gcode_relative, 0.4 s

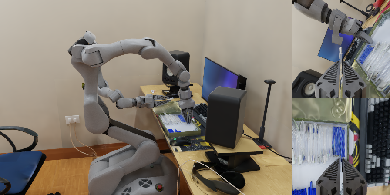R 620 -96 21, 16 1 -99, 99 5 16, 7. L 511 45 133, 99 15 -3, 4 -44 -90, 8. Camera 90 -1757 823, 14 93 -34, 99 -14 0

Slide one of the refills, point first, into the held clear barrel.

T1 G91 G1 X-0.3 Y-0.1 Z-1.5 A-0.2 B0.1 C-0.1 S0.0
T2 G91 G1 X0.0 Y0.0 Z0.0 A0.0 B0.0 C0.0 S0.0
